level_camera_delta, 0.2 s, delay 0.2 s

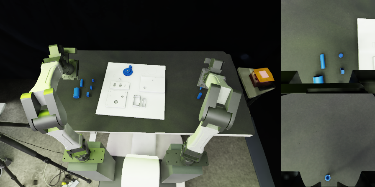R 352 822 551, 20 79 58, 94 0 -33, 31. L -361 751 555, 1 83 55, 100 0 -2, 28. Camera 878, -1 85 52, 100 1 0

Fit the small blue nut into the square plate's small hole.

R501518515494499502500 L500500500500500500499
